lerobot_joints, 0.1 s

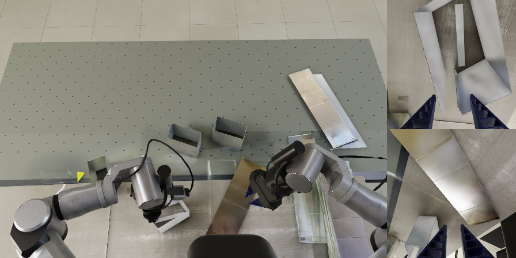R joints -61 -71 46 -113 -98 76 21, 330 -142 154, 0 33 -95, -85 -50 -17, 19. L joints -70 62 -61 -118 80 90 97, 314 174 102, -1 0 -100, -98 -19 1, 43. Camera 62 36 1174, 46 0 -89, -1 -100 0
{"right_j1.pos": -60.5, "right_j2.pos": -71.4, "right_j3.pos": 45.5, "right_j4.pos": -113.1, "right_j5.pos": -98.3, "right_j6.pos": 76.3, "right_j7.pos": 21.5, "right_grip.pos": 18, "left_j1.pos": -69.7, "left_j2.pos": 62.0, "left_j3.pos": -60.9, "left_j4.pos": -117.5, "left_j5.pos": 80.0, "left_j6.pos": 90.4, "left_j7.pos": 96.9, "left_grip.pos": 42}

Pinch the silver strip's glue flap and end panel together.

{"right_j1.pos": -60.5, "right_j2.pos": -71.4, "right_j3.pos": 45.5, "right_j4.pos": -113.1, "right_j5.pos": -98.3, "right_j6.pos": 76.3, "right_j7.pos": 21.5, "right_grip.pos": 19, "left_j1.pos": -69.2, "left_j2.pos": 63.6, "left_j3.pos": -61.2, "left_j4.pos": -118.3, "left_j5.pos": 79.8, "left_j6.pos": 89.5, "left_j7.pos": 97.4, "left_grip.pos": 34}
